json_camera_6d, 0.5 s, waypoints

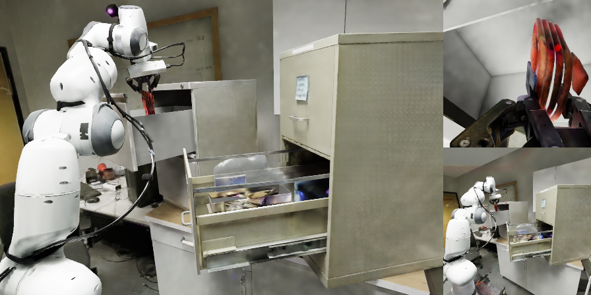R -320 -226 1098, -5 68 73, -91 27 -32, 24. Camera 662, -6 -97 -24
{"arm": {"position": [-0.320, -0.226, 1.098], "rotation": [0.411, 0.679, -0.609, -0.910, 0.267, -0.316], "gripper": 0.024}}

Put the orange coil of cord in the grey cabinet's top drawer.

{"arm": {"position": [-0.342, -0.134, 1.133], "rotation": [0.602, 0.507, -0.617, -0.792, 0.279, -0.543], "gripper": 0.000}}
